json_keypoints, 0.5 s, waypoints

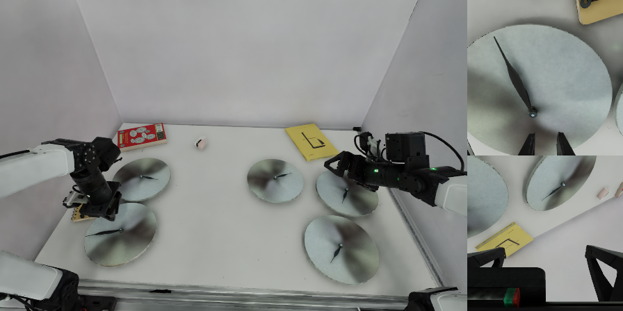R 343 -276 184, 65 45 -61, -9 85 52, 96. L 223 368 91, 2 0 -100, 100 -3 2, 20. Camera -148 9 691, 73 3 -69, 5 -100 1
{"right": {"points": [264.0, -329.4, 257.1, 347.8, -324.9, 153.7, 337.3, -226.9, 214.1]}, "left": {"points": [220.9, 368.3, 211.1, 243.1, 367.7, 91.5, 202.8, 368.9, 90.7]}}

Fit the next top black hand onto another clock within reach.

{"right": {"points": [264.0, -329.4, 257.3, 347.9, -324.9, 153.9, 337.3, -226.9, 214.3]}, "left": {"points": [251.5, 468.2, 197.6, 259.8, 452.3, 77.4, 236.7, 483.3, 77.9]}}
